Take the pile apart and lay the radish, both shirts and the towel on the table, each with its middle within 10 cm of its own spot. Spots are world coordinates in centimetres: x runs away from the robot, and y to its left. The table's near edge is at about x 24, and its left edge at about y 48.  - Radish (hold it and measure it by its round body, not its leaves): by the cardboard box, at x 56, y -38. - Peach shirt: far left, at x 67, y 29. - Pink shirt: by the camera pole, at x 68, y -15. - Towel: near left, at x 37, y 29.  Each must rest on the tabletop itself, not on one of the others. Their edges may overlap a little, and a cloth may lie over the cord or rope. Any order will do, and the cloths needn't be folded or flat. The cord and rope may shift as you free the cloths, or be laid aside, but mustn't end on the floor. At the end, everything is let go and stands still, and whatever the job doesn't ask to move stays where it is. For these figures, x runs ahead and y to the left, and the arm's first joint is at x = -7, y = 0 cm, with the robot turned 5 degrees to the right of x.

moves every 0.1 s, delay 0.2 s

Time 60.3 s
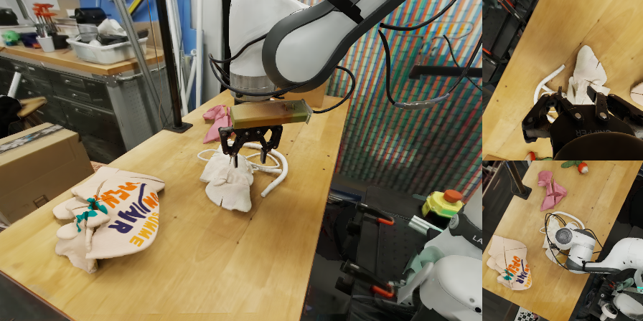C536 R507590365500600501401500485059e606466332

R495517517
R494510522
R492505524
R492502517498500500460
R493501510498499500460
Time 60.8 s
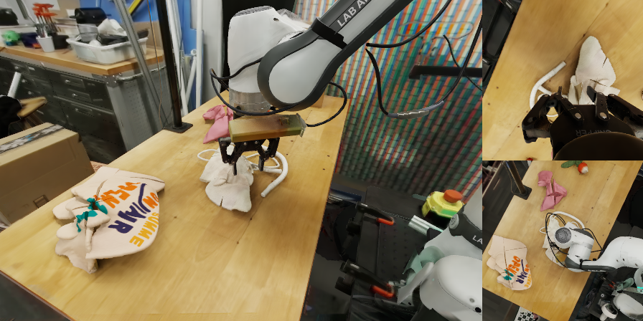C536 R507597369500600501401500486059e601467333

R495501504498499500460
R497501501498499500460
R497500501498499500463
R497500501498499500471
R498500501498499500474
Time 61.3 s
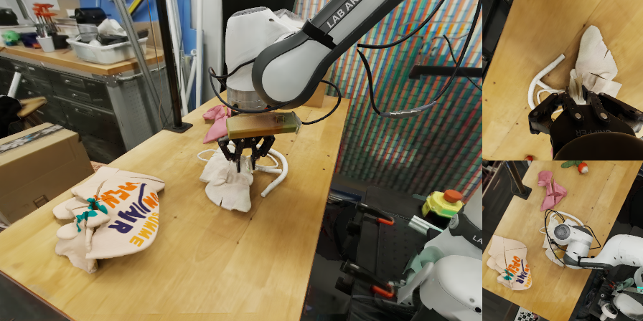C536 R505597372500600502401500486028e599468334

R498500500498500500475
R499500499498500499475
R500500498498500499475
R500500498
R501500498
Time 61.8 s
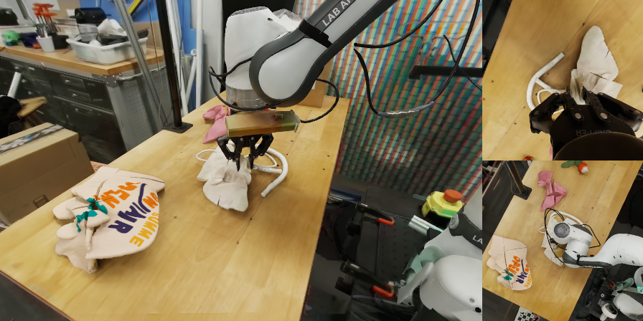C536 R505597373500600501401500486025e598469335

R501500498
R501500498
R501493498
R501485498
R501471495
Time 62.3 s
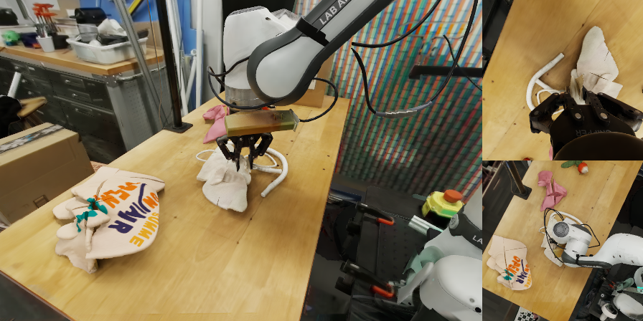C536 R505597373500600500401500486025e598469335

R502458492
R503449484
R504446477
R506454476
R506464478502502501490
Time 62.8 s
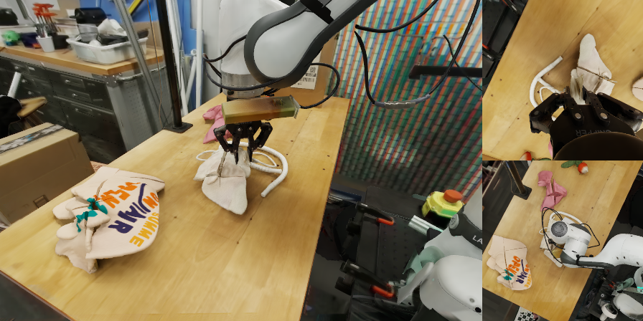C536 R504588370501600498401501484025e601467333

R507477487503503501490
R507487494503503500490
R507494499503503500490
R507496502503502500490
R507496502503502500490
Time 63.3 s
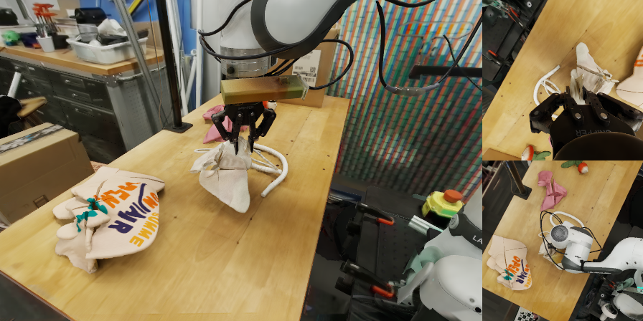C536 R503578363500600497401500484025e608465331

R507496502503502500490
R507497502503501500490
R506497501
R504497501
R502498501
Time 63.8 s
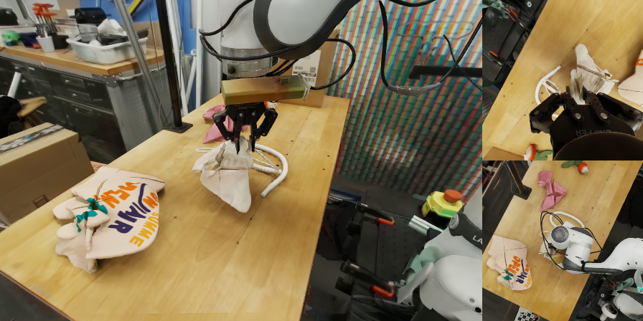C536 R504578363501600499401501485025e609465331

hold
hold
R498502501
R498502501
R498502501
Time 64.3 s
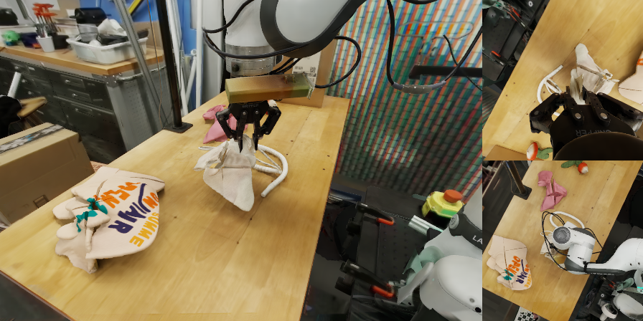C536 R506577363500600500401500486025e611464330

R497502501
R497502501
R497501501
R497501501
R498502492500498500490
R498502483500497500490
R499502469500494500490
R500502458500491500490
R502501456500491501490
R504499453500491501490
R506497453500491501490
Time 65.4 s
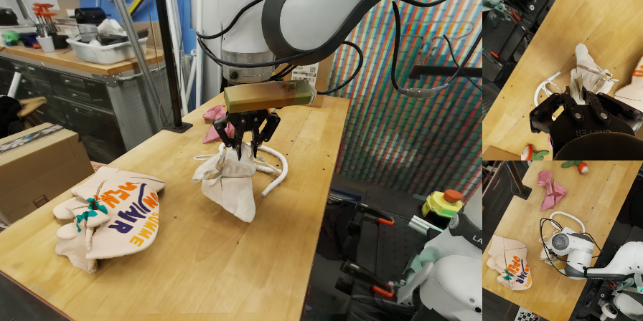C536 R505578355501600500402501479025e611464329

R507496451500491501490
R506496462500493501490
R506496462500493501490
R506497461500493501490
R506497455500492501490
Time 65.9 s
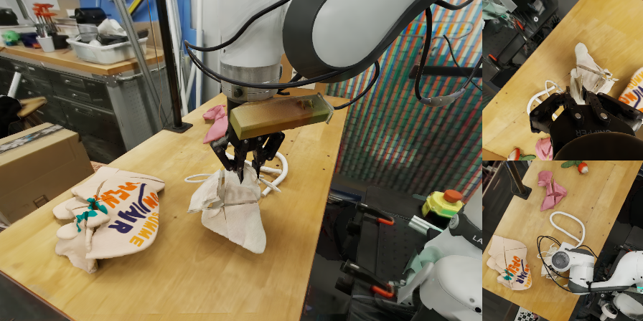C536 R505579338501600500405501467025e613464326

R506497463500494501490
R505504463500493501490
R505511464500493501490
R505516464499492501490
R504524472499495500490
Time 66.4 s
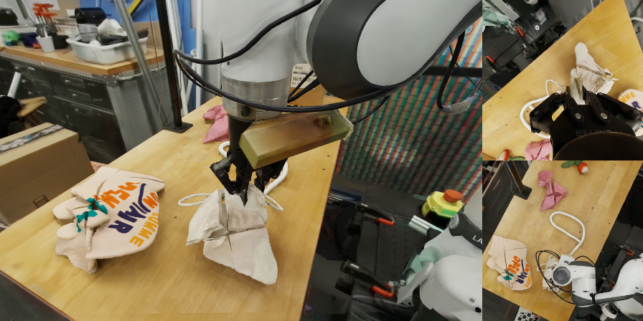C536 R506580324500600500409501458025e614463324

R503527482
R501528491
R500525495
R499521496
R499515496
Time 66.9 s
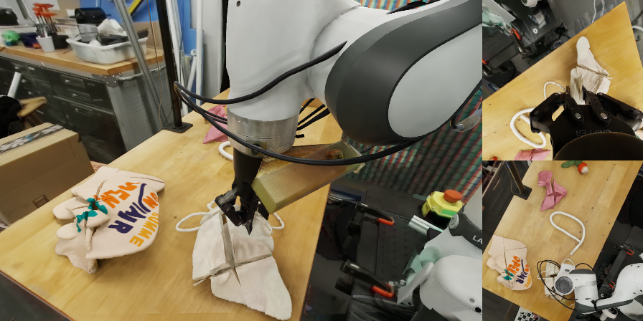C536 R507588316500600500412500452025e611464323

R500512496
R500511497
R500511497
R500511497
R500512498
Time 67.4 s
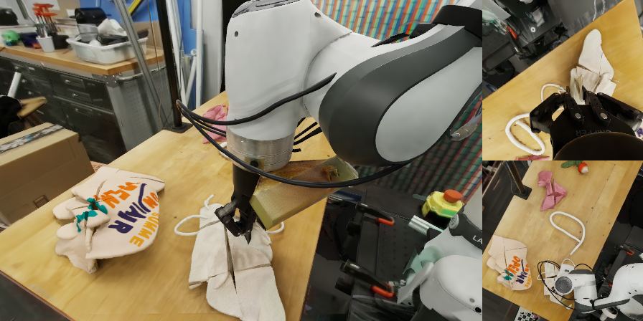C536 R507593316500600500412500452024e608465323

R500510498
R500507498500501500526
R500504498500501500526
R500502498501501500526
R501502498501501500518
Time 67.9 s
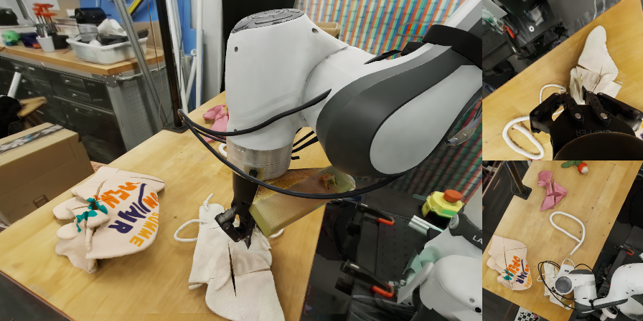C536 R507596316500600500412500452028e606465323

R501502498500501500510
R501502499
hold
hold
hold
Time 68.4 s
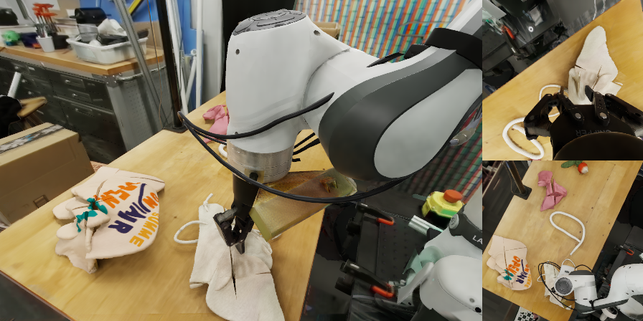C536 R507596315500600500412500453051e606465323

hold
hold
hold
hold
hold
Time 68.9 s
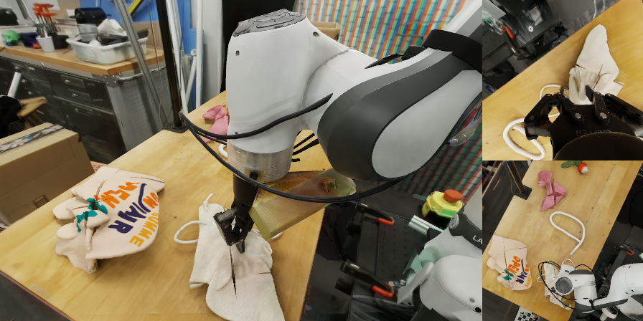C536 R507596315500600500412500453051e606465323

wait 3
R500493499
R500486499
R500471499500500500534
R500456499500500500534
R502440499500500499532
R504429499500500498523
R505430499499500498514
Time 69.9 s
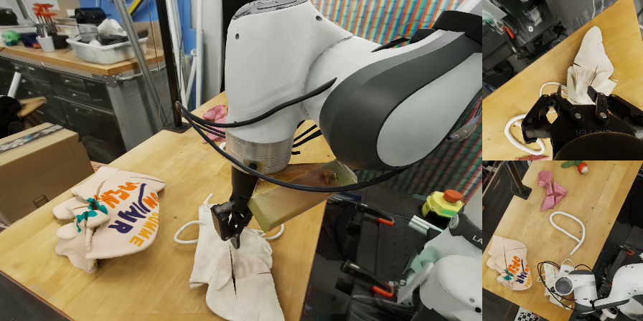C536 R506591315499600500412499453066e609464323

R506434499499499498506
R506449499
R506462498
R506477498
R505487498
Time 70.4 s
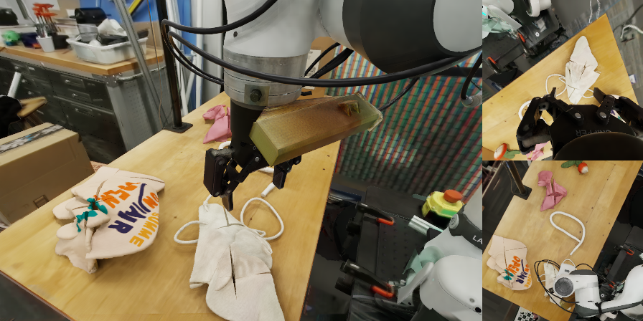C536 R506569316498600501411499454085e619462323

R505492499
R505494499
R505494499
R505494499
R503494499
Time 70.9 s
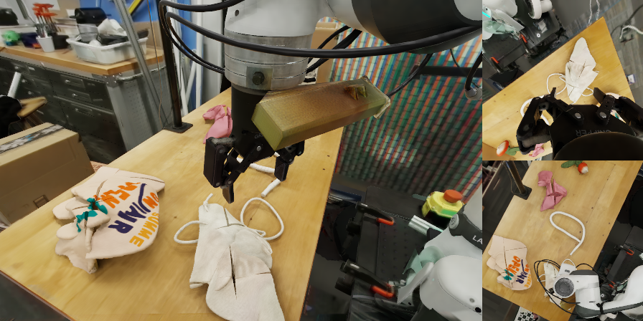C536 R506567315499600501411499454085e621462323

R502495499
R501497500
hold
hold
hold
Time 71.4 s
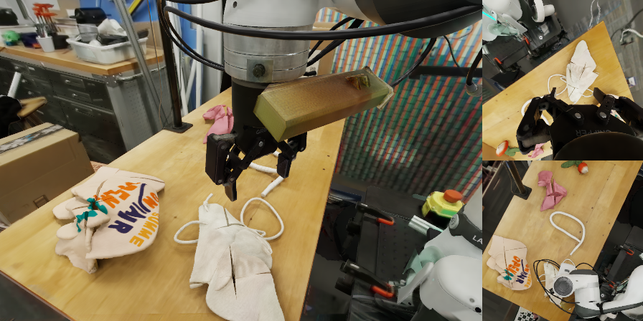C536 R507565315501600500412500452085e621462323

hold
hold
hold
hold
hold
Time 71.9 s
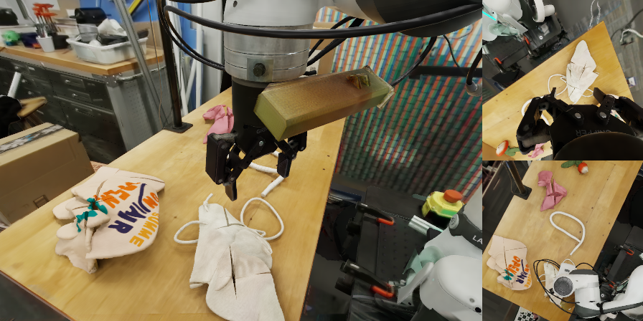C536 R507565315501600500412500452085e621462323

hold
hold
hold
hold
hold
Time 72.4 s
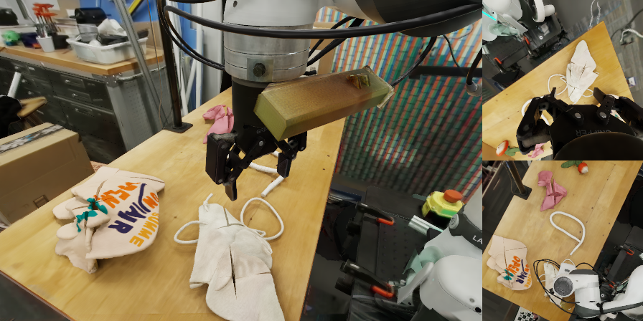C536 R507565315501600500412500452085e621462323

hold
hold
hold
hold
hold
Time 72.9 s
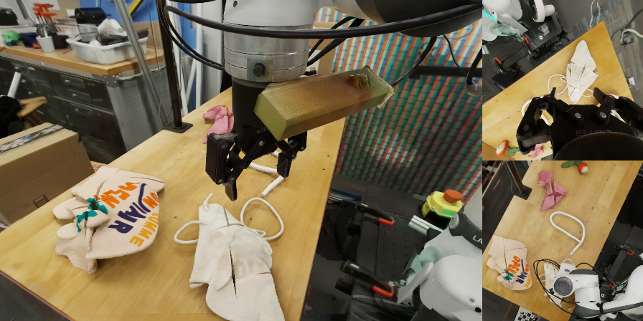C536 R507565315501600500412500452085e621462323

done
